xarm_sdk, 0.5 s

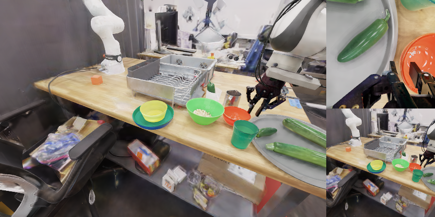R 520 -58 74, 1 25 -97, 74 65 18, 26. Camera 263 485 390, 75 -38 -54, -45 -89 1
arm.set_servo_cartesian([520.5, -57.7, 73.7, 169.5, -10.1, 133.5])
arm.set_gripper_position(254)

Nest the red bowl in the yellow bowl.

arm.set_servo_cartesian([526.4, -53.9, 52.8, 168.9, -10.1, 133.6])
arm.set_gripper_position(257)
